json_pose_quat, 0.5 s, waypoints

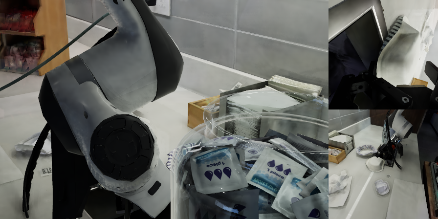R 522 68 21, 35 77 -54, 22 49 84, 87. Camera 228 -569 406, 48 80 -36, 86 -52 0
{"arm": {"position": [0.522, 0.068, 0.021], "rotation": [0.103, 0.183, 0.858, 0.469], "gripper": 0.087}}

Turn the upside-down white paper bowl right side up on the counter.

{"arm": {"position": [0.520, 0.070, 0.030], "rotation": [0.100, 0.185, 0.852, 0.480], "gripper": 0.088}}
